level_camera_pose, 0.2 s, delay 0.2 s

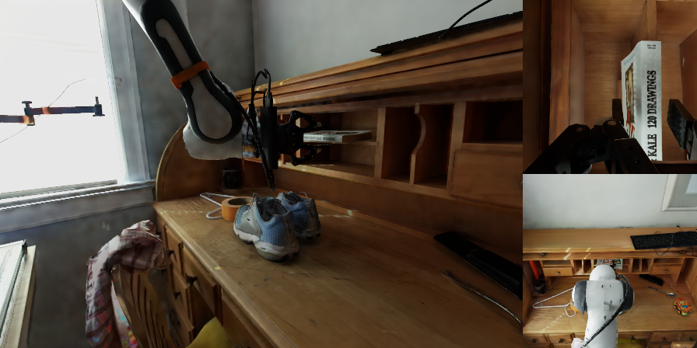R 163 45 656, 99 0 13, 0 100 0, 42. Camera 298, -1 20 98, 100 4 0
R541511414599500513500600500042

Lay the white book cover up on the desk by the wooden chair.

R539511423599500517500600500043
